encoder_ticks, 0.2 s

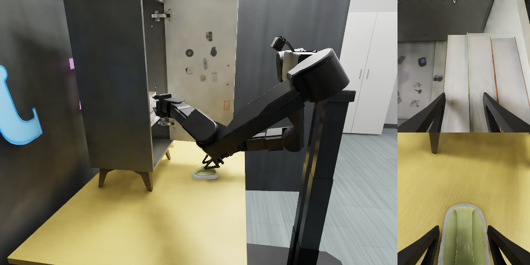R joints 9 5 -10 -85 -1 27 20, 378 -227 70, 79 24 -57, 28 -96 -1, 63. L joints 54 -1 -61 68 -44 -7 -15, 613 -154 418, 78 -63 0, 1 0 -100, 49. Camera 242 985 698, 13 -93 -34, -99 -14 0
2155,2108,1930,1081,2039,2352,2277,63,2667,2032,1349,2816,1551,1964,1877,49

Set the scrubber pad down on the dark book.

2151,2113,1936,1105,2052,2351,2257,64,2672,2040,1353,2793,1546,1977,1878,50
